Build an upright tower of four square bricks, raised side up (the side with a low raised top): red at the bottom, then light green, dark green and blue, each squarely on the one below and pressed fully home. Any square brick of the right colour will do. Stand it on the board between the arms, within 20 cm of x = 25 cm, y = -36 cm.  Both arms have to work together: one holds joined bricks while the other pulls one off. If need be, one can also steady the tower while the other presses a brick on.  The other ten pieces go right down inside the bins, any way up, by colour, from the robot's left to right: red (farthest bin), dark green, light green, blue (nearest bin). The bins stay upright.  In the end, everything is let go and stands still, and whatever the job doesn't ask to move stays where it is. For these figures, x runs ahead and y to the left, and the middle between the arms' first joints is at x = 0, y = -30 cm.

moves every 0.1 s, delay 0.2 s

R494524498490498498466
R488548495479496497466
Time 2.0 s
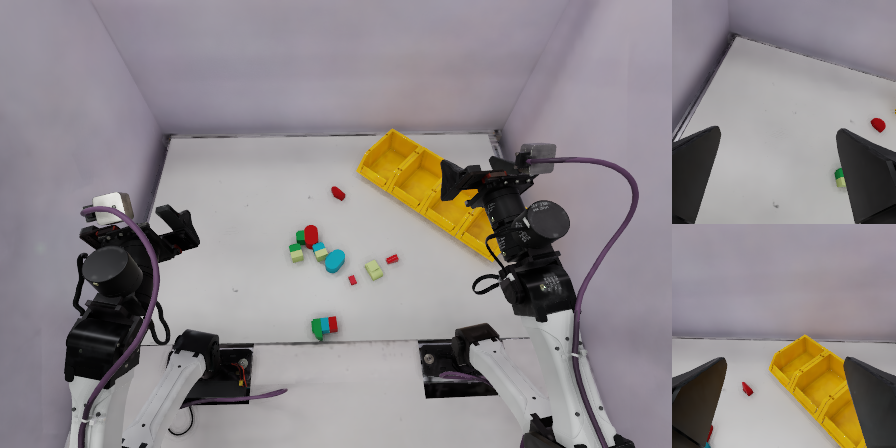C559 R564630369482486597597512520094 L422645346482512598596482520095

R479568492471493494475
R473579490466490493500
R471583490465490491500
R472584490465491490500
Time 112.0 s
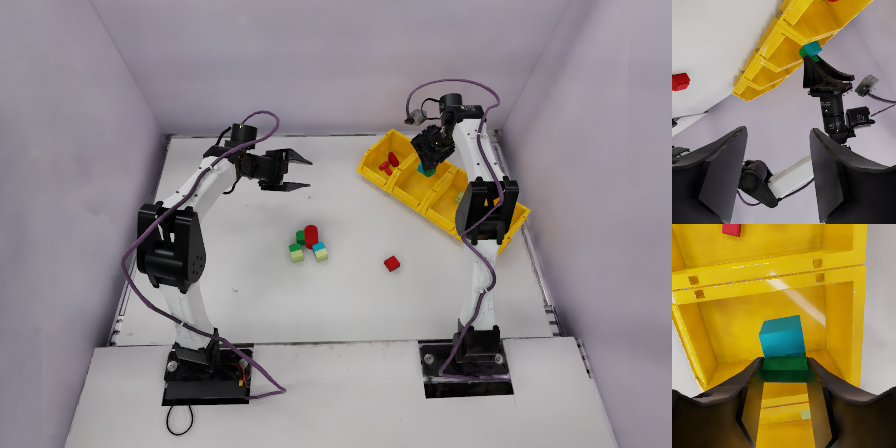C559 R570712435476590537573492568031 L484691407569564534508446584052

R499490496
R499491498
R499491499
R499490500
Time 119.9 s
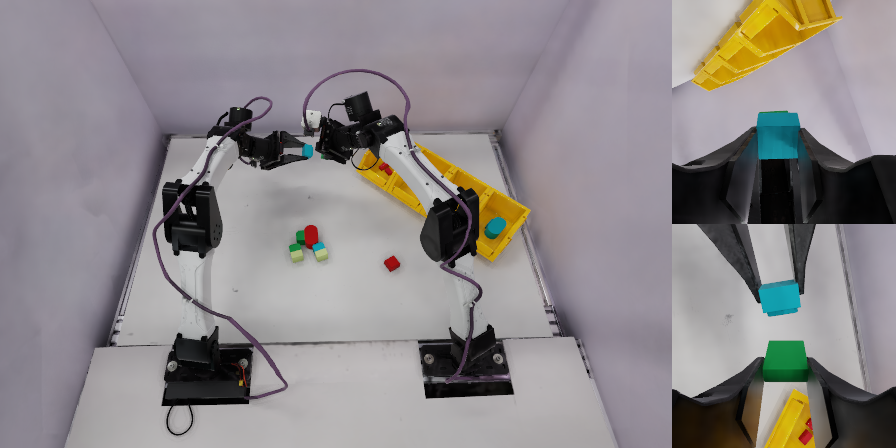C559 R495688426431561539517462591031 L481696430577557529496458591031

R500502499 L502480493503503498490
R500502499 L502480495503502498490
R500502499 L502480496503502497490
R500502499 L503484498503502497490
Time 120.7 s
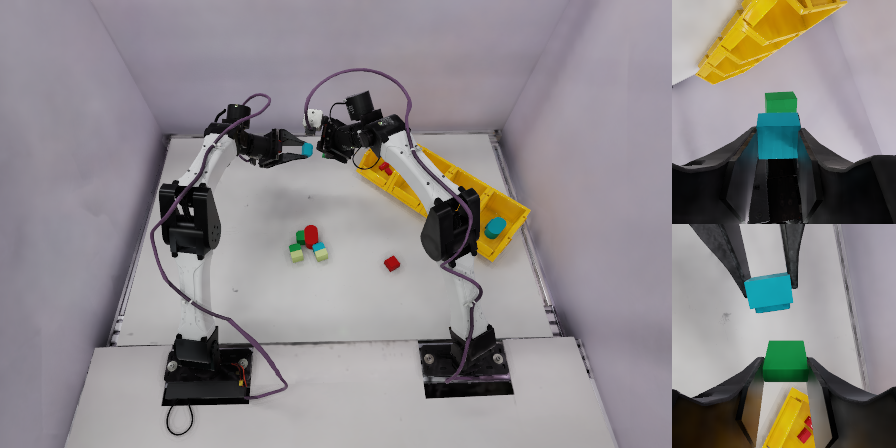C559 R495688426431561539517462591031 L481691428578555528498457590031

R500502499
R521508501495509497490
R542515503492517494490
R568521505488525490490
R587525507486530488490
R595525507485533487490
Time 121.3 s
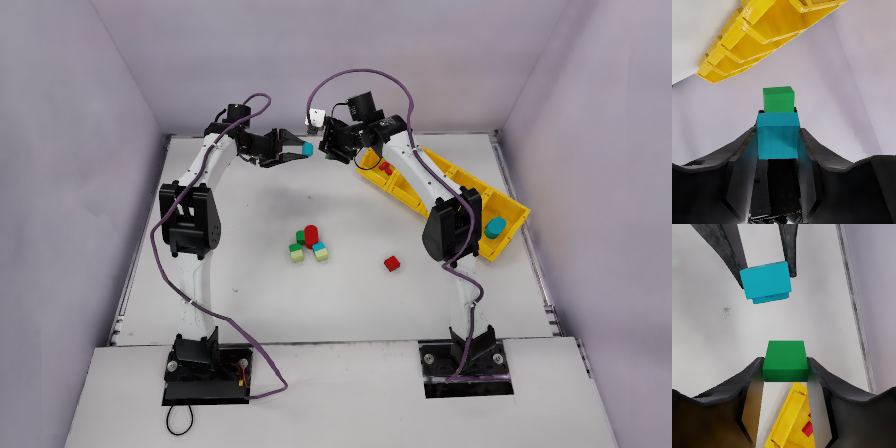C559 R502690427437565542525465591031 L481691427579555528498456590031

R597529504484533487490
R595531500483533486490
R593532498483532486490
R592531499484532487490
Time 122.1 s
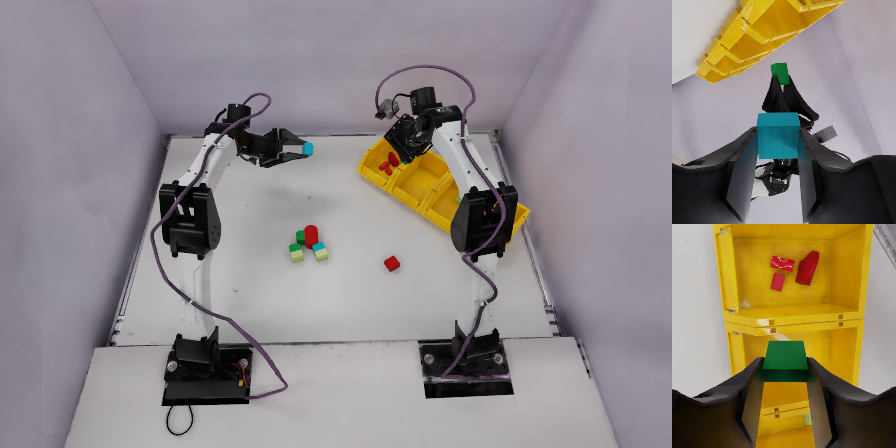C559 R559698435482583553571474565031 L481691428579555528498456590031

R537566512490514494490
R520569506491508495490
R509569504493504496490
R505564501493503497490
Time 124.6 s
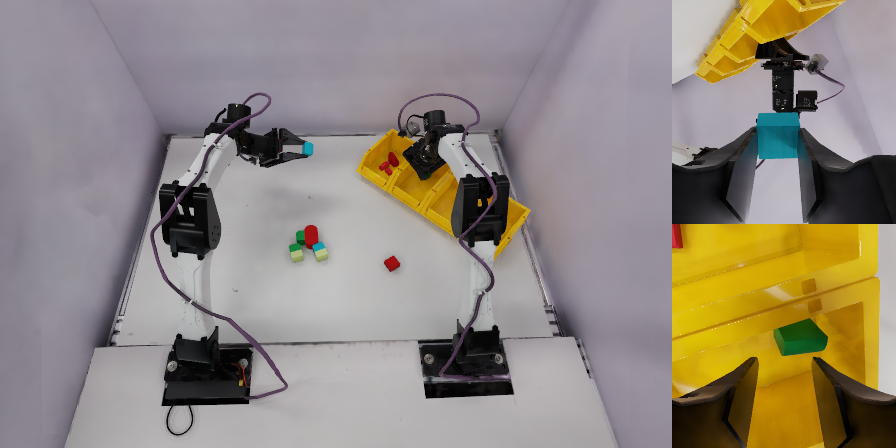C559 R573728438496590543579476557042 L481691428579555529498456590031

R499497501
R499497501
R497481491498499501500 L499489503510503497490
R495465480494497503500 L498478505521506494490
R484442476496492510526 L520474498530512491490
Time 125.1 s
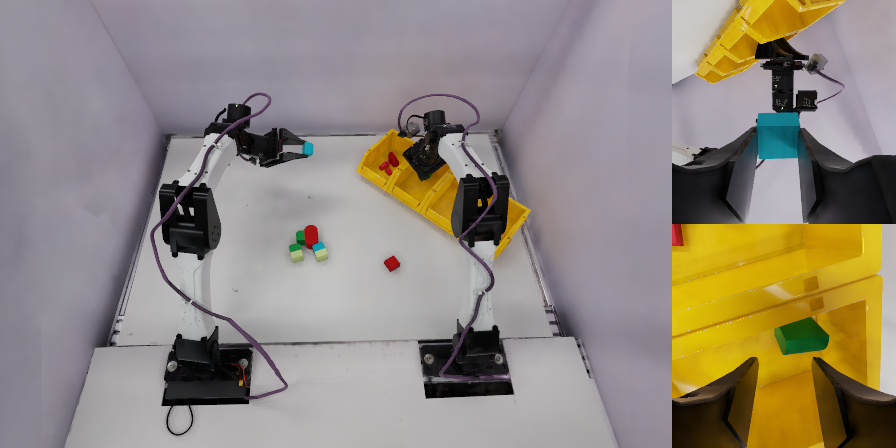C559 R573728438496591542579477557042 L481691428579555529498455590031

R472420479501487519526 L543473486536518488490
R460408473505479532518 L564471474540523485490
R453404467507474541500 L581467467544528483490
R450410458507470548500 L585468465544529482490
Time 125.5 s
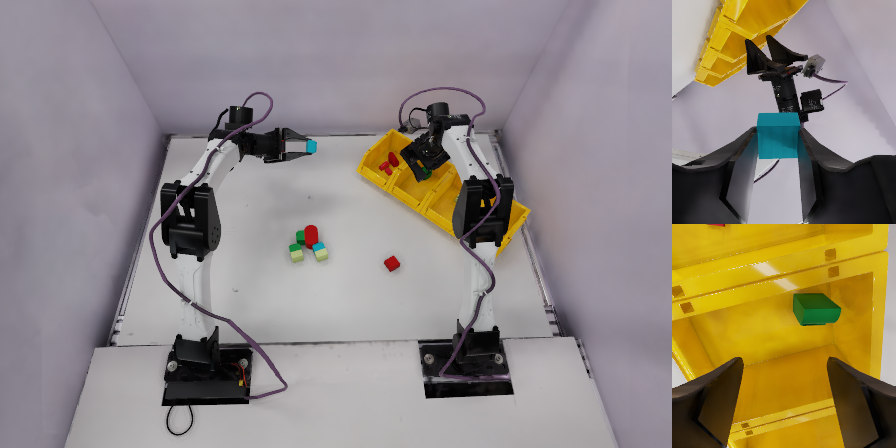C559 R567713432482591538576488564068 L489689428585542532502436577031

R451417455508469552500 L580472468542528481490
R454427457509470552500 L565485476534524484490
R455435457510472551500 L553501483526520487490
R456451464509477543500 L538504491519515490490
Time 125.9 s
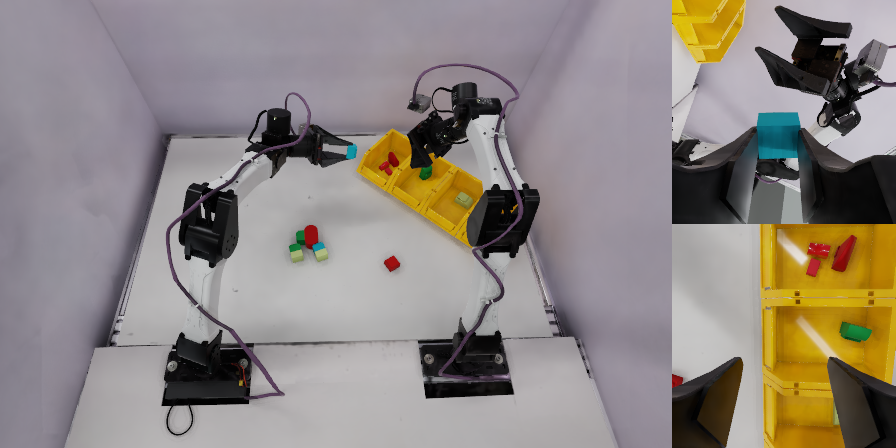C559 R555689421438570535559512580068 L518680417597516517507410544031

R457462471508481535500 L526499493515511492490
R461474482508486525500 L513495496511507494490
R464483489506490517500 L505496498507504496490
R472487494504492512500 L500500499504503498490
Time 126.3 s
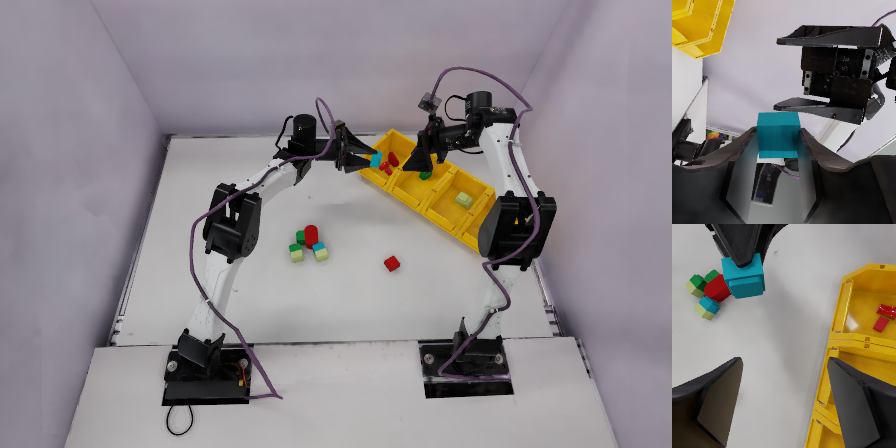C559 R544681411413544524538527589068 L529680415600507507504404528031

R482487497504495508500 L499504500
R492486499504496507500 L499506500
R496488499503497506500 L500507500
R496489497502497505500 L500508501
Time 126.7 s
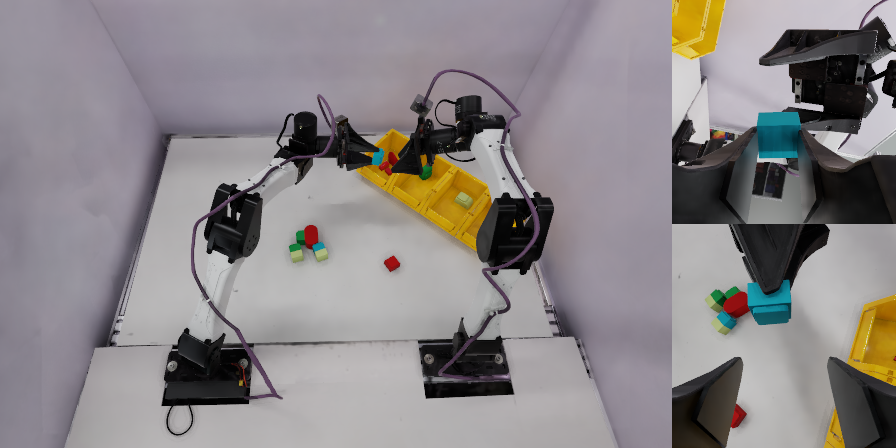C559 R539680411411540522534527590068 L529679415600505506504404526031

R497489497502497505500 L500505501
R498490498502498504500
R499492499502499503500 L500497500
R499494499 L500496499
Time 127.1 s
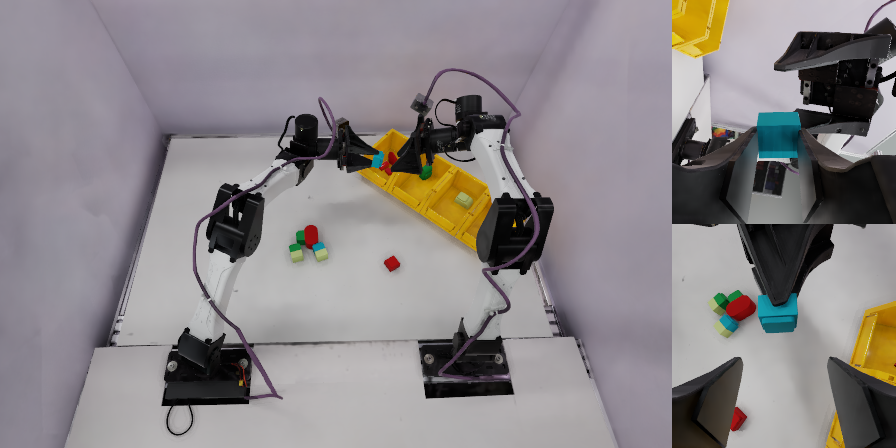C559 R538679410409537520532527591068 L529682415600506504504404527031

R500496499 L500498499
hold
R501502499
R500505500
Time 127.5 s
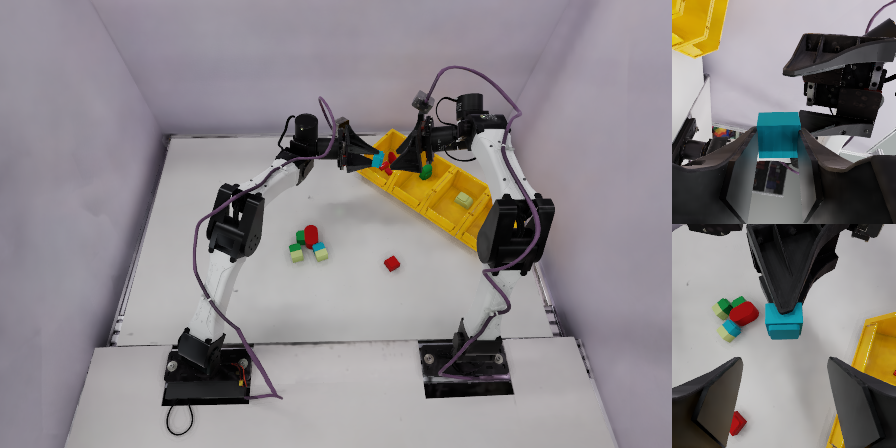C559 R538676410408535521530525592068 L529681415600505504504404526031

R500505500
R501504500
R501503501
R501502501
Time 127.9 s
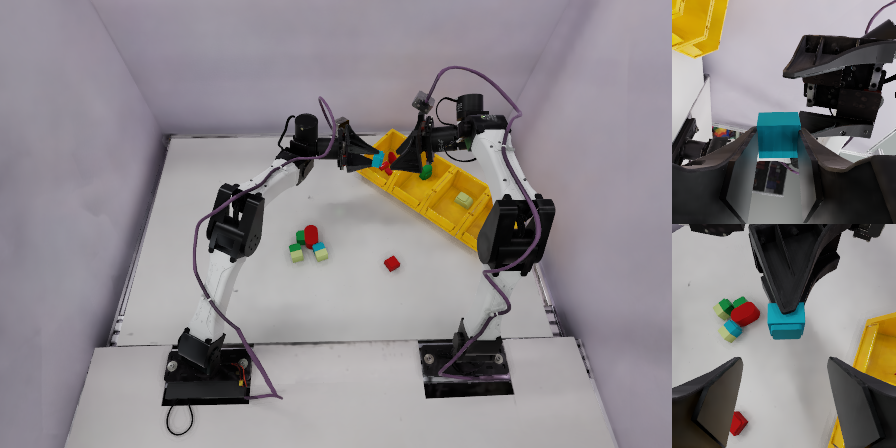C559 R538677410408535520530526592068 L529681415600505504504404526031

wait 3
R491503506502500501500
R481505511504501503500
R477507511504501503500
R474505508503500502500
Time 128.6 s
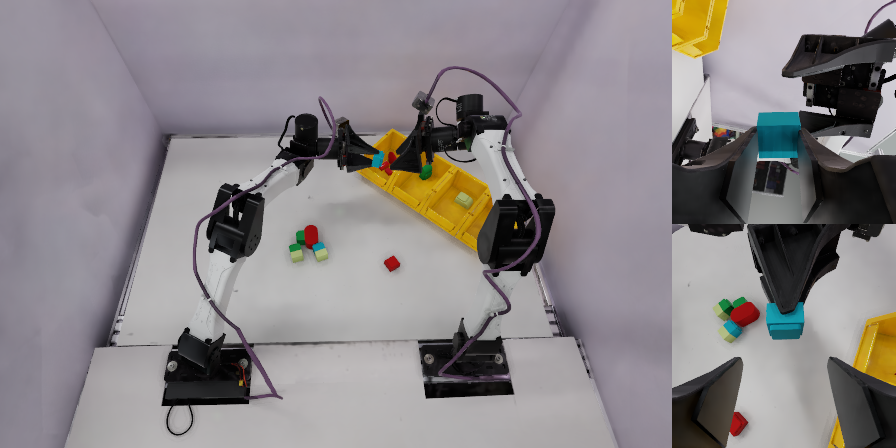C559 R537678411408534521531526591068 L529681415600505504504404526031

R477498507504500501500
R481498506504500500500 L499497500
R489500504 L500497500
R494500503 L500497500
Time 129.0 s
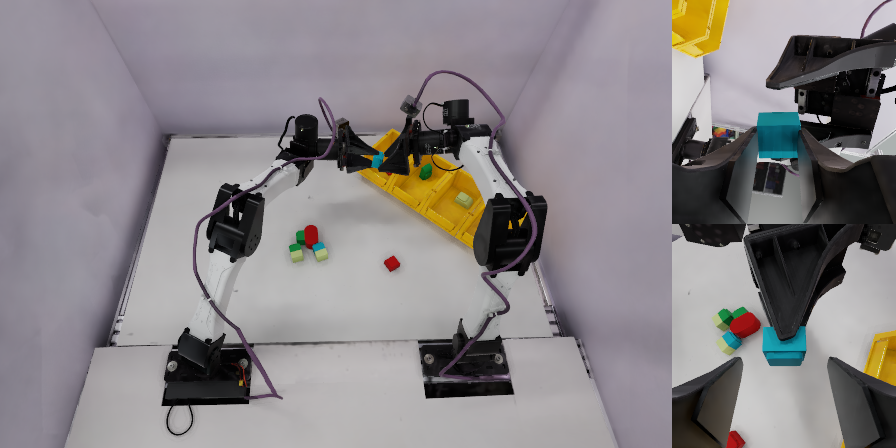C559 R529681412407531519528527592068 L529682415600505504504404527031

R497500503502502498500 L500497500
R499500503502502498500 L500497500
R499500502 L500497500
R499499502 L500497500
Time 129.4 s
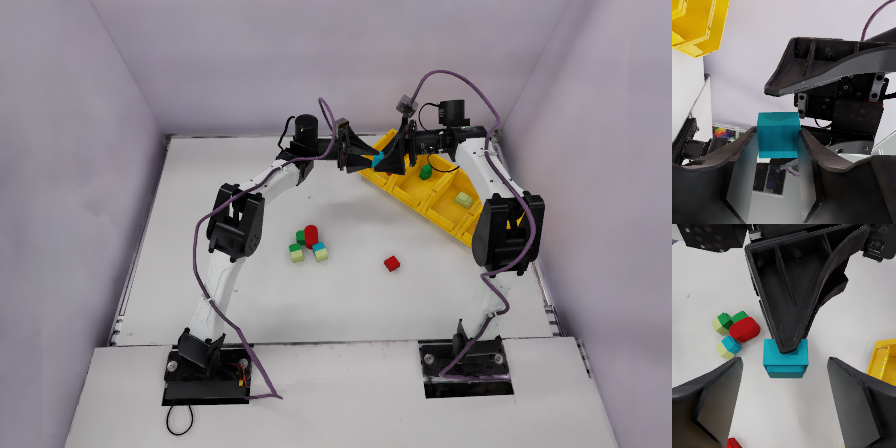C559 R528681412407531520528527592068 L529682415600505504504404526031

R498499501501501498460 L499497500
R498498500501500499460 L500498500
R499498500501500499460 L500498500
R500498500501500500469 L500498499
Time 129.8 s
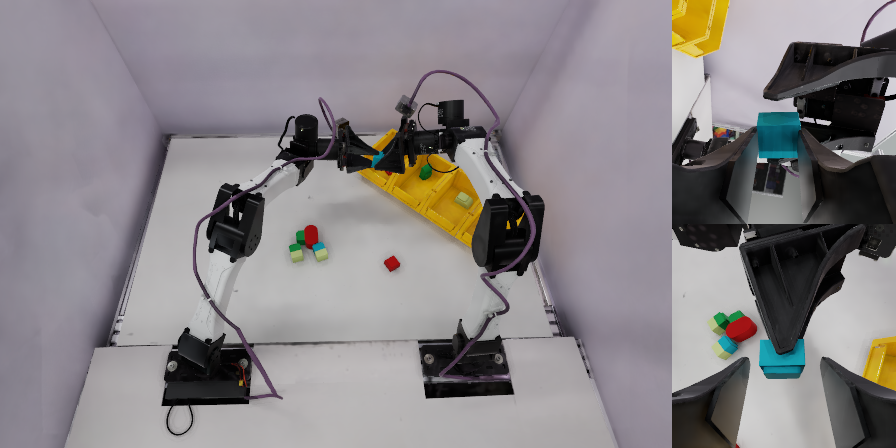C559 R528681412408532521530526592031 L529682415600505505504404526031

R500498501501500500470 L500498500
R500499501501500500470
hold
hold
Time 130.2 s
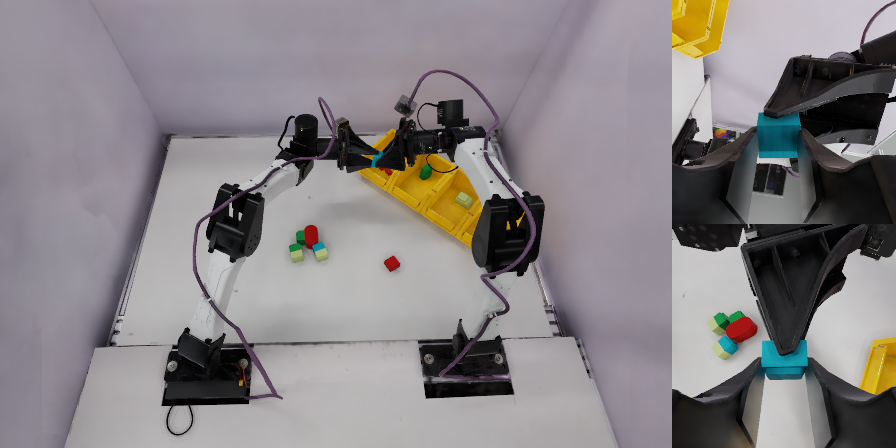C559 R528681412408532521530525592030 L529681415600505505504404526031

hold
hold
hold
L500499500500500500522
L500499500500500500522
L500499500500500500521
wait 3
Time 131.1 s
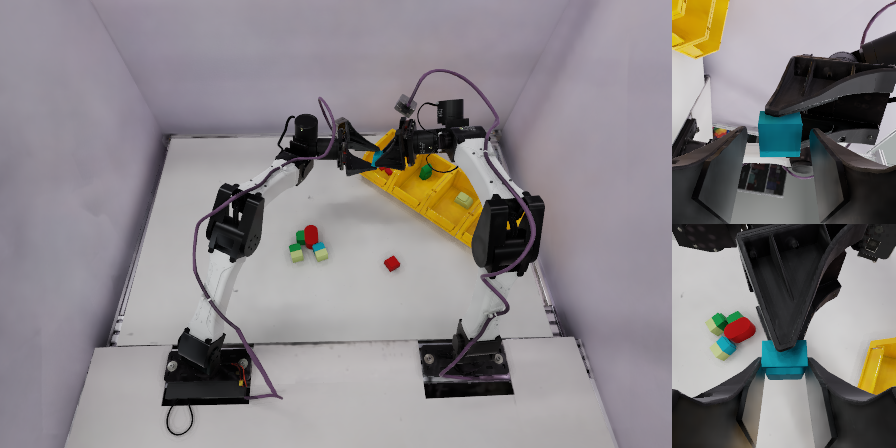C559 R528681413408532521530524592030 L529681415600505505504404526052

hold
R519507491494503497490 L482506503501493503508
R537513484489506494490 L465513505501487506508
R558519479481516489490 L449531493498476517505
R573523477475525485490 L439545486496468526500
R574528474469532482490 L436556470496465539500
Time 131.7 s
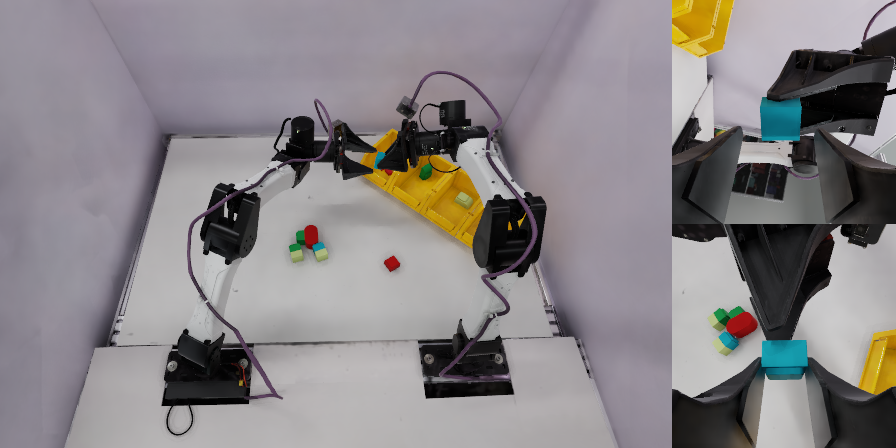C559 R534682411410536523535528589030 L523683412599510512506404527059

R569531471466536480490 L438560459498466547500
R565535470463539480490 L438561457501470555500
R565537470462542480490 L437565455502473560500
R567537470463545480490 L439565458503479564500
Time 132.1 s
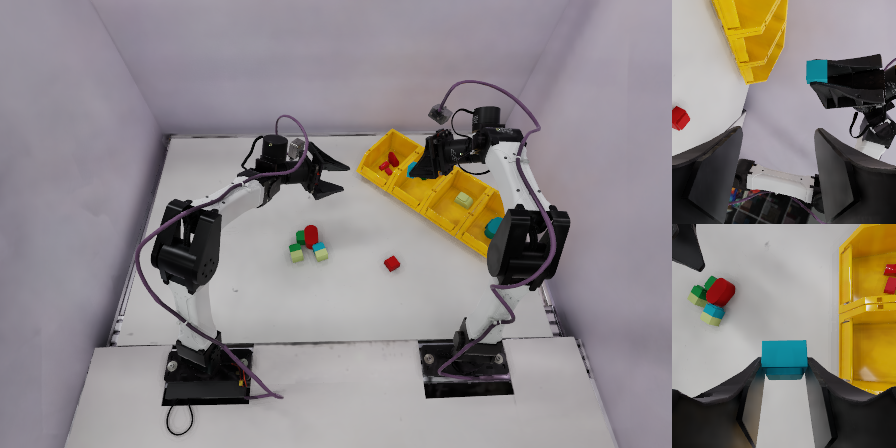C559 R555687405428558538566538565030 L504689399581542542529410533059

R570536470465547480490 L437567458502482566500
R571535469467549479490 L435564461503486567500
R571532469469550479490 L434560461504489568500
R572531469472550478490 L440554463505493565500
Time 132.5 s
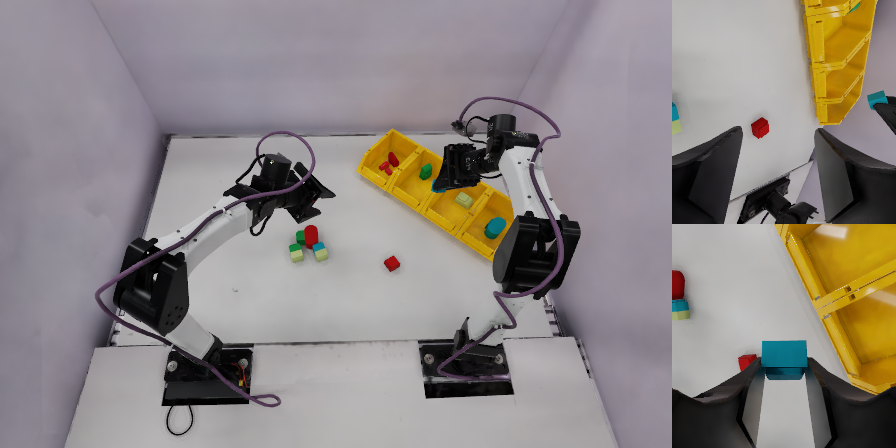C559 R574695399459581541591536521030 L493697386543570557566432533059

R573531469474551477490 L447547465507496562500
R571533472478548477490 L457546470506498553500
R569535476481546477490 L464547475505500545500
R557545480484537481490 L466549484502499534500
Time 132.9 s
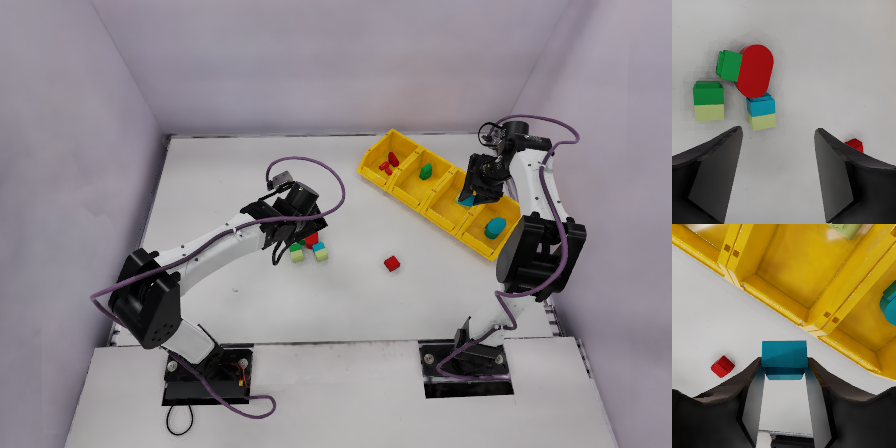C559 R593701393494594534595516473030 L485706373505577564591471528059

R547554484486530485490 L468551490499498527500
R531562486488520490490 L472542496498496520500
R521562488490513493490 L481529500500497514500
R514552490492508496490 L487520502501497510500
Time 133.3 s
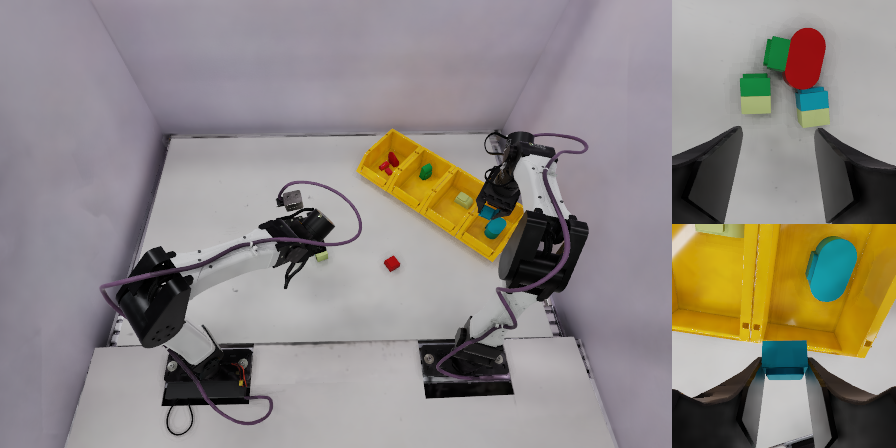C559 R606715387516597520583497445030 L480716368488576564596492527059

R511543491493506497490 L488518502501497509500
R510530494495505497490 L488519501500498509500
R509522494495504498490 L488519500499498509500
R509516493495504498514 L489517499499498508500
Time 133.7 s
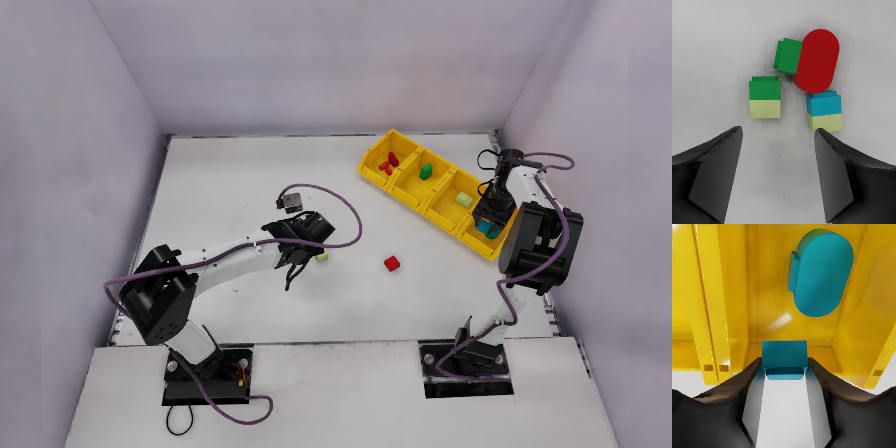C559 R606723385518597517582495443030 L479716369487574565596493527059

R508515493495504498512 L493511500499499505500
R508515491494504498511 L496504501
R508515491494504498500
R507514490494503499500
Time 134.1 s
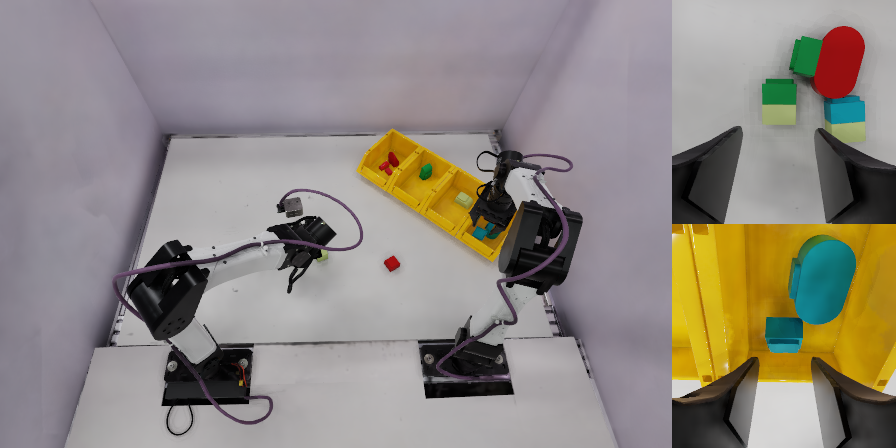C559 R607724386519597518581495442042 L476721368481574564596500529059

R504509492495502499500
R502503496
hold
hold
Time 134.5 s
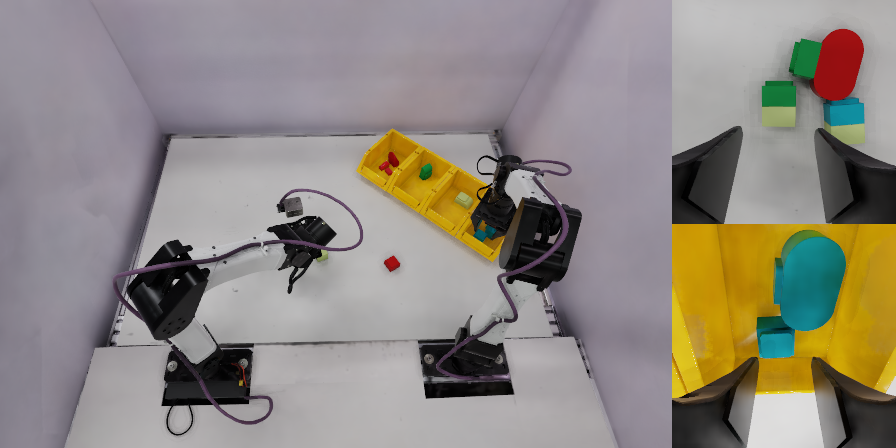C559 R609728384520597512579491440042 L476721369481574565596500528059

R498499499
R498499500
R498499500
hold
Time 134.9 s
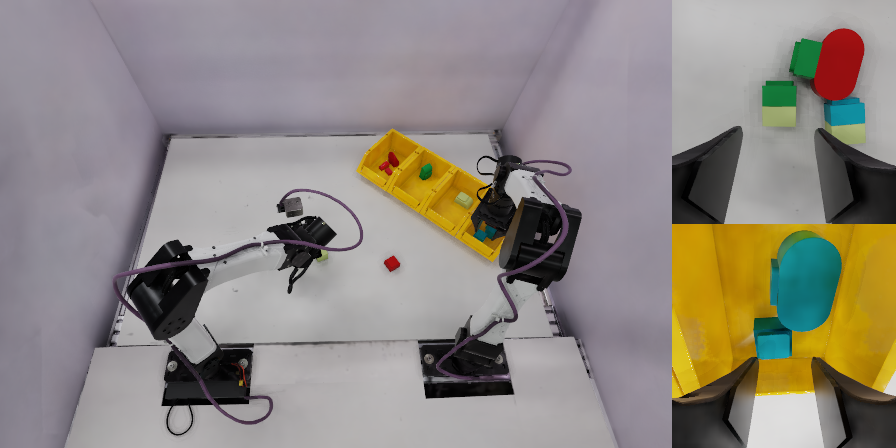C559 R609728384521597511579490440042 L476721369481574565596500528059

hold
hold
R500499502
R500499502
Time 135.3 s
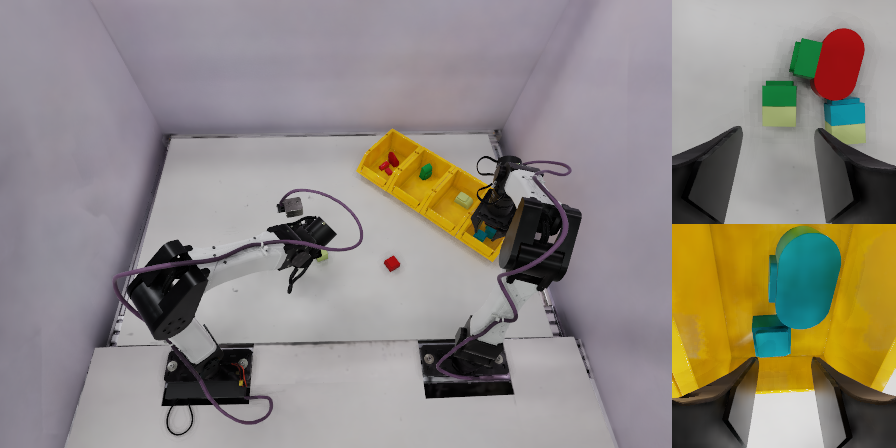C559 R609728383521597511579490440042 L476721369481574565596500528059

R500499502
R500499502
R500499502 L502510506501500499500
R500499502 L503520513502500498500
R500499502 L502527513
R500499502 L500530512
R500499502 L500526507500500499500
L501521504500500499500
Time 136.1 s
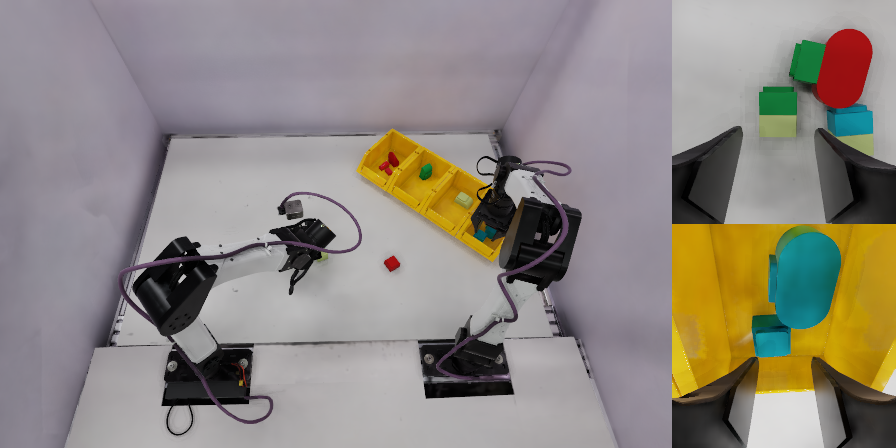C559 R609728383521597511579490440042 L475729370480574565596501528059

L502514504
L502508504
L502503504
L501502503
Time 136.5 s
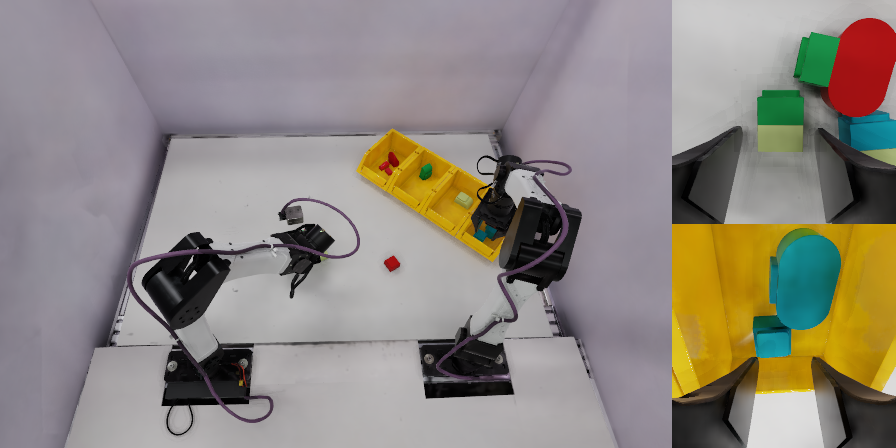C559 R609727384521597511579490440042 L475733370480574565596501528059

L500502502
L500502502
L500502502499499499460
L500502501499500500460
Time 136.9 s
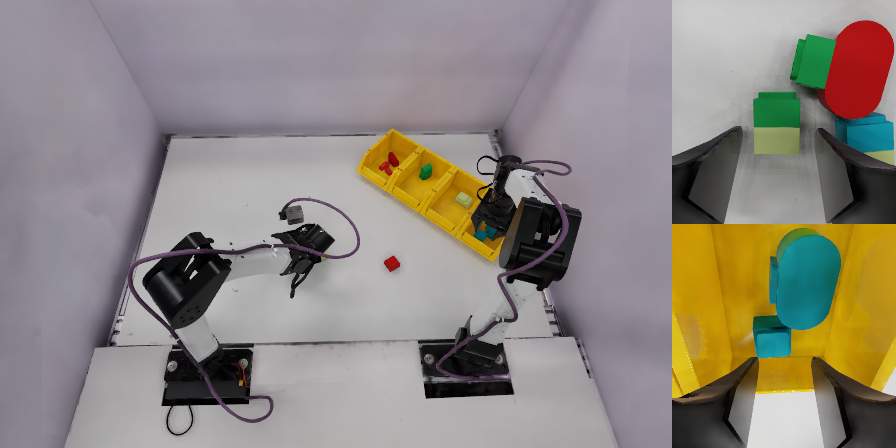C559 R609727384521597511579490440042 L476733371481573565596500528059

L501501500499500500460
L501501500500500500470
L501500500500500500470
L501500500500500500470
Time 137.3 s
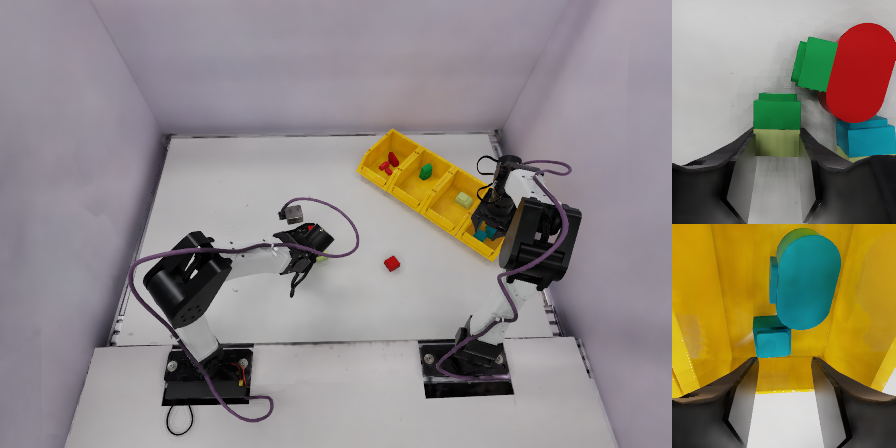C559 R609727384521597511579490440042 L475733371481574565596500529031

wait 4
R495482492497498503500 L505484496496505499490
R489465484494496506500 L510468492493510498490
R475449483495490513526 L529448489495523490490
R463440482496483519526 L546429488499533481490
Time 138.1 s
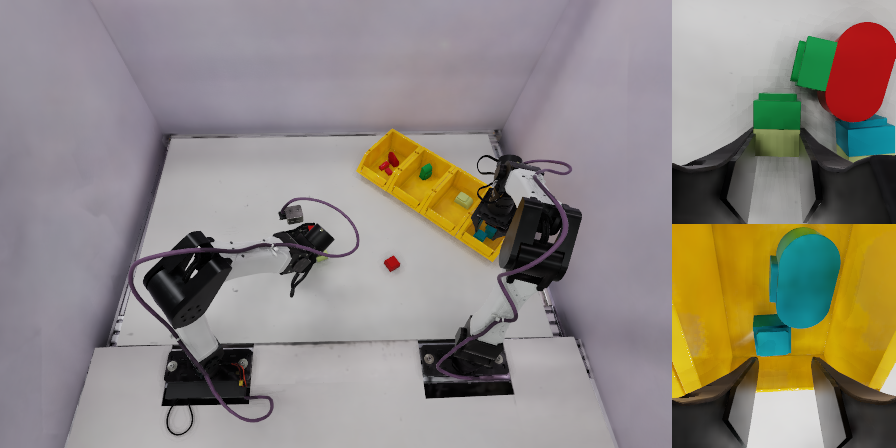C559 R608723384518598510580491440045 L477732370484577562597501524031

R442445473496475527519 L556430482505544475490
R425451465497468534500 L561439477508551474490
R411461457496465539500 L561452473514556476490
R405465455495463543500 L560462468518558477490
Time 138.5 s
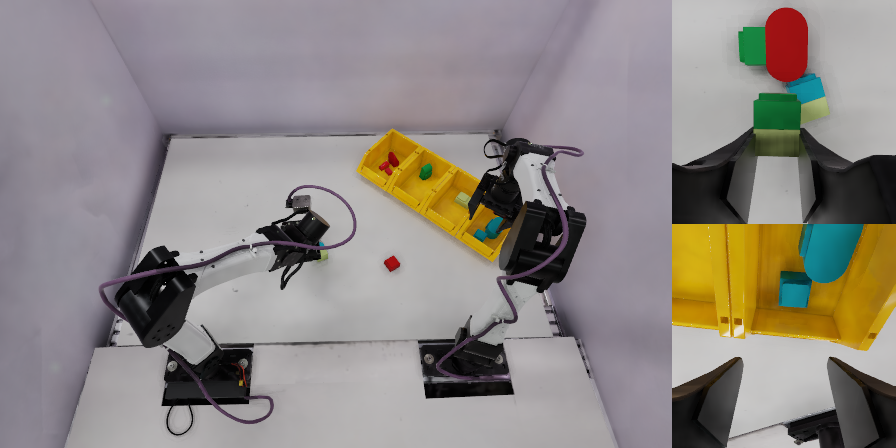C559 R595709381495599510590509457067 L490714366523575562597479488031

R405466457496465544500 L559462469525558477490
R405466458497467546500 L561454471531557475490
R406465459498471547500 L558452472534553475490
R406464458498474548500 L554452472536550475490
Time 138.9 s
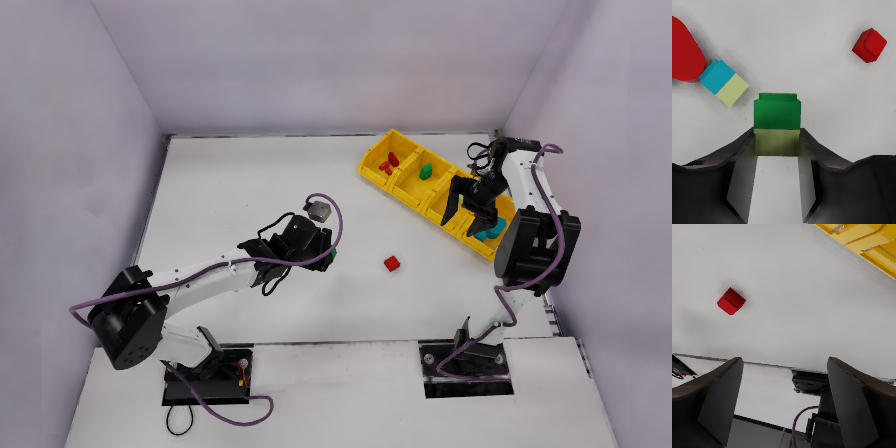C559 R572703373462592499591537483067 L501711357559563551579470446031

R409469458497478545500 L545458474534543477490
R412471460496481542500 L538464477531536480490
R425479464496486534500 L530472482524527484490
R437486469497490527500 L523479485518521487490
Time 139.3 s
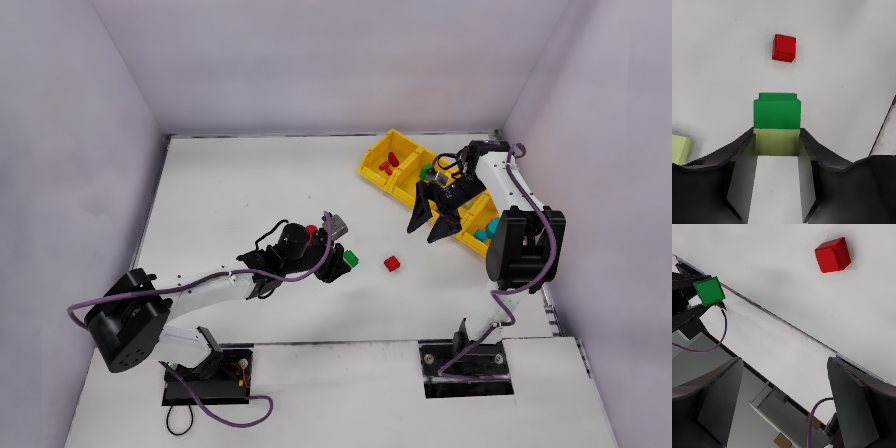C559 R543697362431569480570571503067 L513705350586539532542479412031

R455493474498494519500 L515481489513514490490
R468495477498497514500 L510482491510509492490
R481492484499500510500 L507483493507506493490
R489489489500501508500 L506485494506505494490
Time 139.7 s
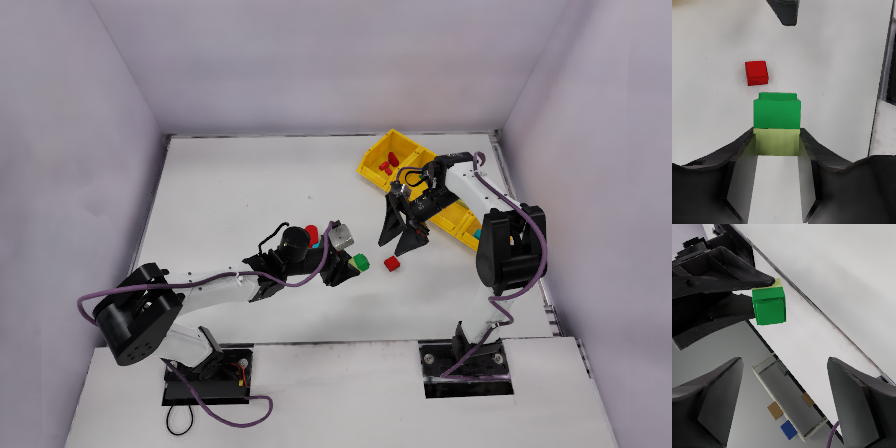C559 R531699355424559471560580506067 L517704348591532526532484406031

R493488493500501507500 L504487494505505494490
R494489492499501507500 L504488494504504495490
R495489491499501506500 L503489495504504495490
R495489491499500506500 L503490497503502496490
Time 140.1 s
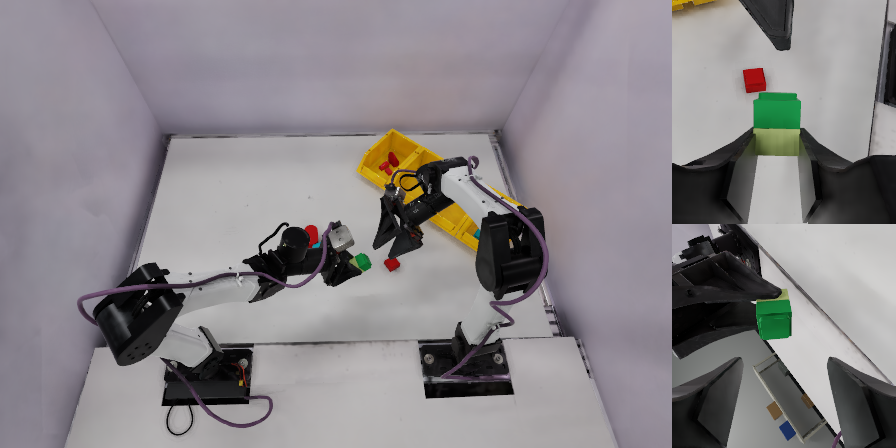C559 R529699355423558472559581506067 L517703347593529524529486405031

R496490491499500505500 L501491498502501497490
R497493494499500504500 L500493499
R498497495 L500496500
R500500497
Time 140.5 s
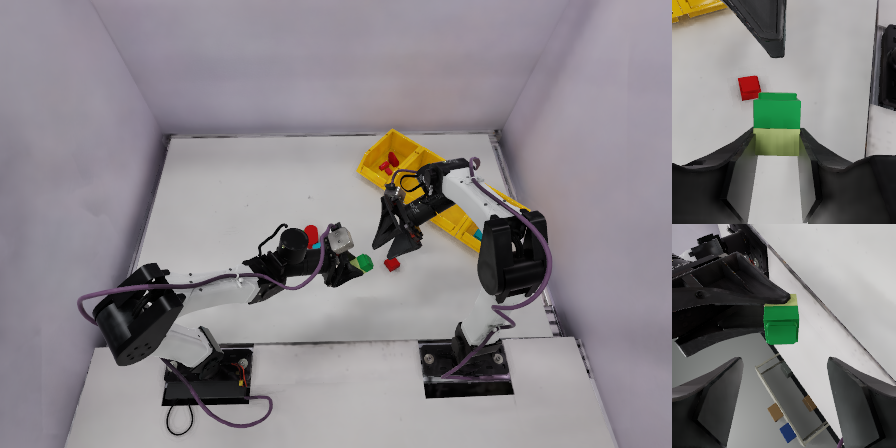C559 R528696353420554473555583506067 L518701346594526523527487404031

R500500499
L499502500
L499502500
L499502500
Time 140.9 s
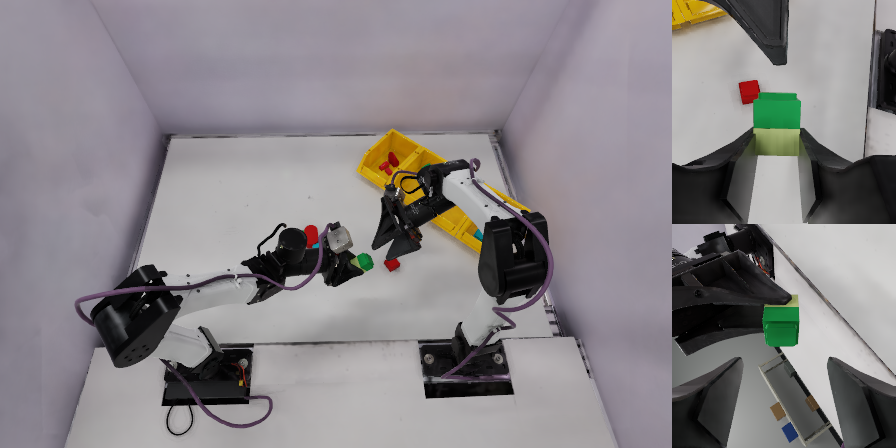C559 R528696353420553472554584505067 L518700346594525523526488404031

L499502500
L499502500
L499502500
hold
L499502500
R490505500502500499500
R479509500503501499500
R475513497503501499500
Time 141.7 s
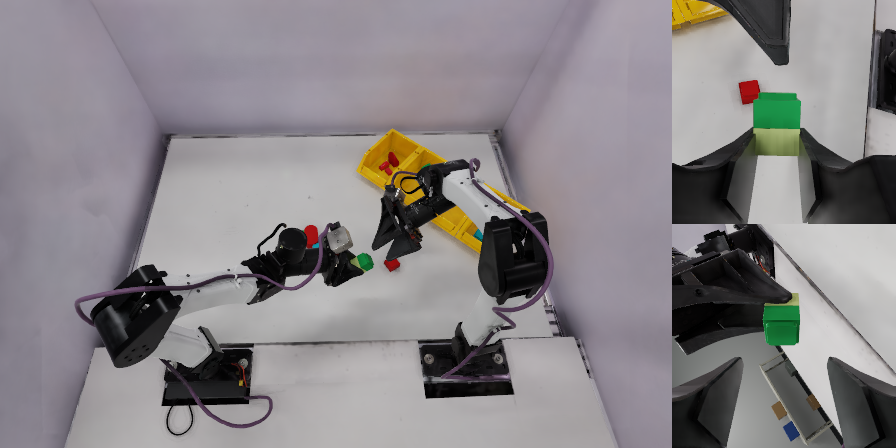C559 R527696352420553472554584504067 L518700346594525523526488404031

R477513497504502500500
R483511499504502500500
R486510500503502500500
R491507502503501500500
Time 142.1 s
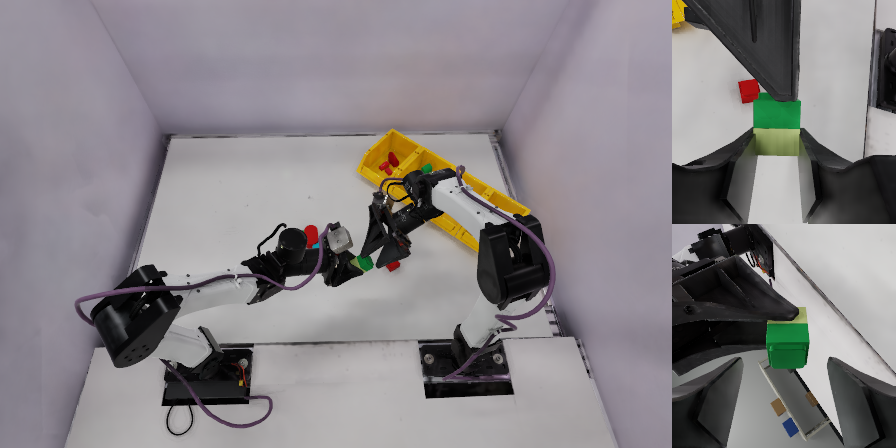C559 R520699348421554470555584505067 L518700346594526523526488404031

R495505504503501500500
R498503505503501500500
R499503505503501500500
R500503504503501500500
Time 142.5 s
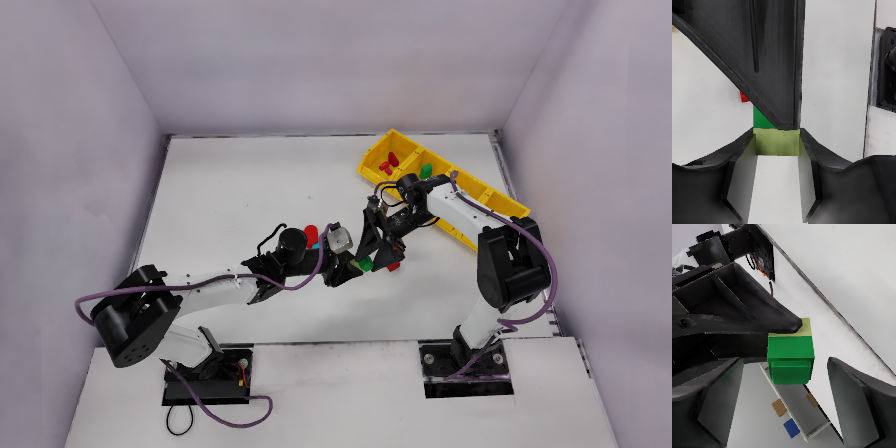C559 R518700348421554470555583505067 L518700346594526523526488404031

R500503504503501500500
R500502503502501500460
R500501502502501500460
R501501502502500499460
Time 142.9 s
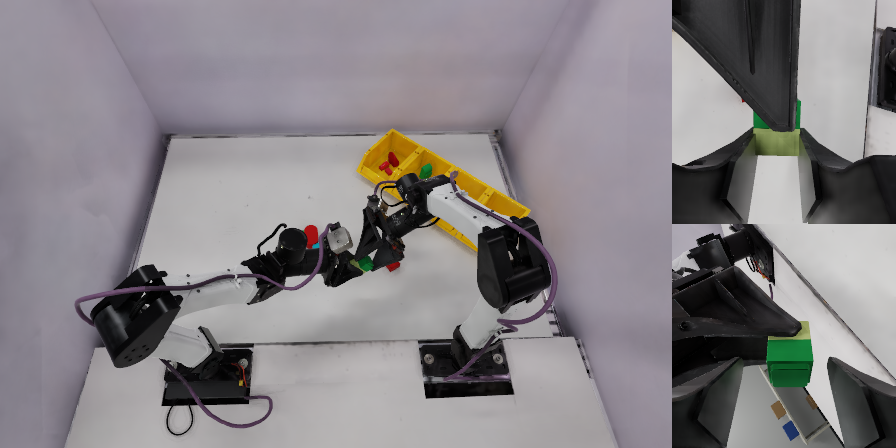C559 R518701348421553471555584505056 L518700346594526523527488404031

R500499501501500500469
R500499501501500500470
R500499501500500500470
hold
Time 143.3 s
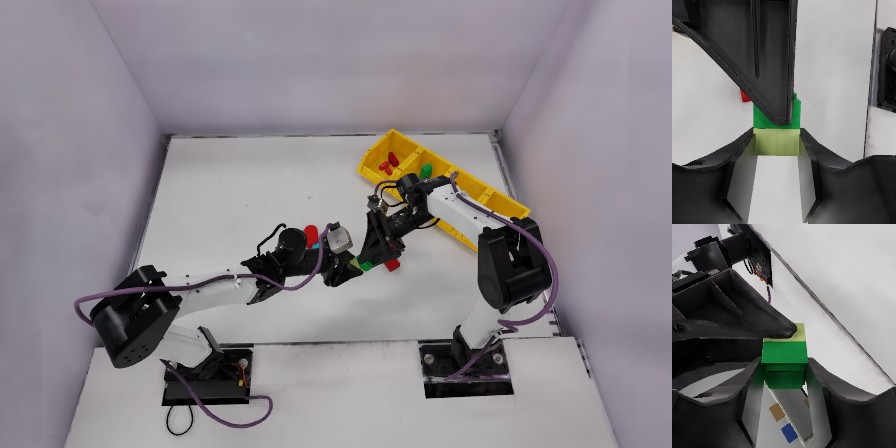C559 R518701348421554472555583506031 L518700346594526523527488404031

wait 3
L501500500500500500522
L501500500500500500522
L501500500500500500521
hold
hold
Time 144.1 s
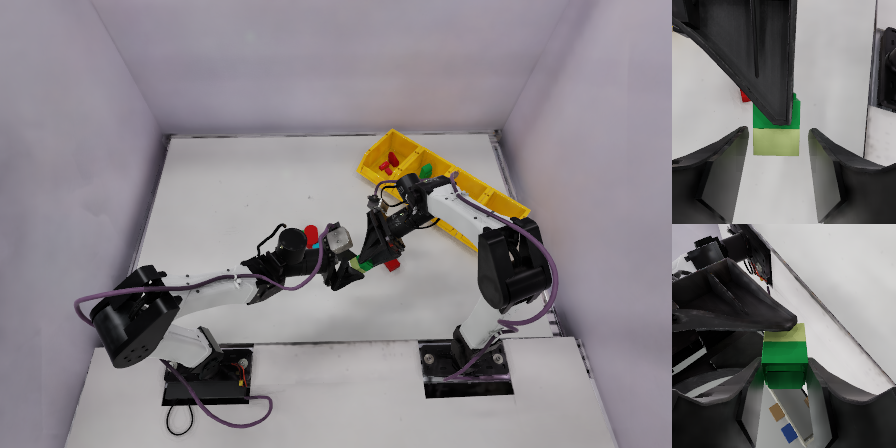C559 R518701348421554472555583506031 L518700346594526523527488404052

hold
hold
R520498502501498493490 L481510495500503507500
R540498503502495486490 L461519489500505514500
R549503515509492475490 L447523499502507522512
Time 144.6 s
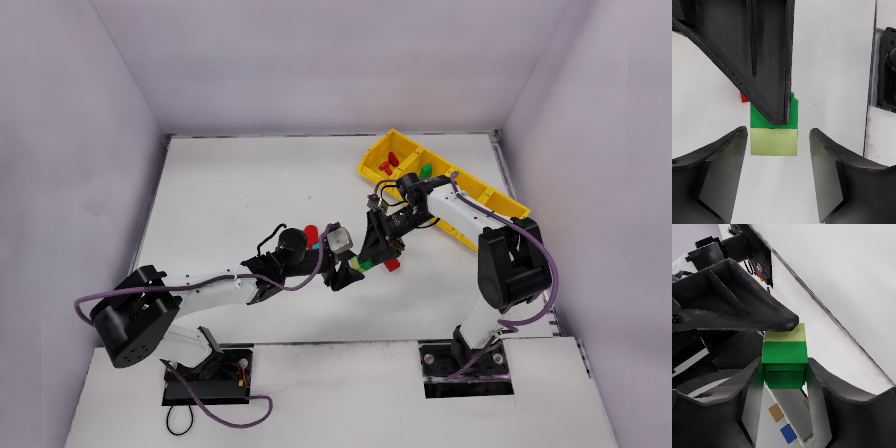C559 R519700349422556472556582508031 L517701346593528523527488404052

R552514523513489465490 L440522512505507527512
R544526523516486458490 L443524527505510530509
R539534522519485454490 L446523535503513532500
R533536519521486454490 L448521540500517530500
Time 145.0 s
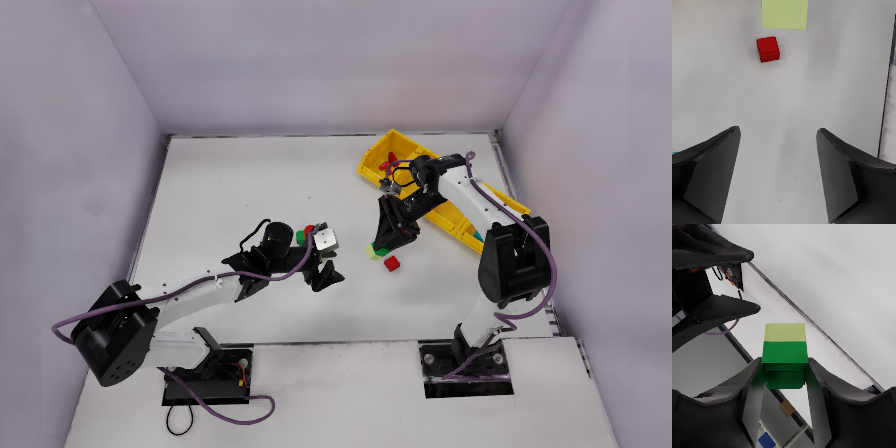C559 R530698359437575480571566522031 L502705351586544524529496404063

R529534521523487455490 L448525538496519528500
R524533523522490461490 L450523541493519522500
R521532525522492467490 L454519545493518516500
R517535522518495475490 L464518538493515509500
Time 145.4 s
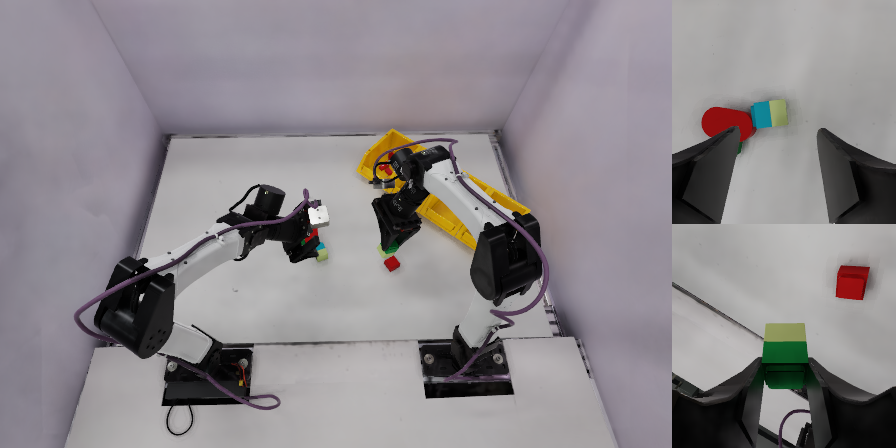C559 R536706363476597493585525547031 L485712373570569518521504402064

R515540516513497480490 L474520527494512504500
R513542508508498485490 L486521503493510501500
R510541506505499488490 L495520491493508499500
R509538503503500491490 L500509489495506497500
